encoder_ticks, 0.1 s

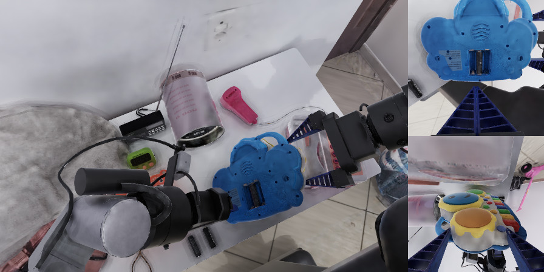R joints -76 -100 58 -143 -121 34 66, 264 -48 162, 15 69 -71, -98 21 0, 88. L joints 86 117 99 -128 147 56 71, 235 112 155, -9 -70 -71, -13 -70 71, 3. Camera 186 199 746, 33 -15 -93, -42 -91 0
1178,911,2712,422,675,2433,2800,88,3026,3375,3171,592,3724,2690,2852,3

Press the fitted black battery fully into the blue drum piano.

1178,911,2712,422,675,2433,2800,47,3024,3353,3175,583,3732,2693,2859,2
